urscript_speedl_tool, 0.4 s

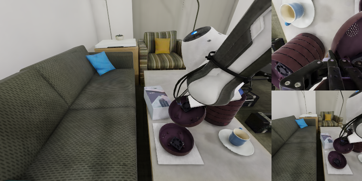R 305 348 378, 42 90 14, -90 39 22, 4. Camera 547, -2 55 83, 100 3 0

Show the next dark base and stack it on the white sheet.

speedl(in_tool([0.095, 0.062, 0.087, -0.47, 0.23, -0.01]), a=5)
rq_move(254)
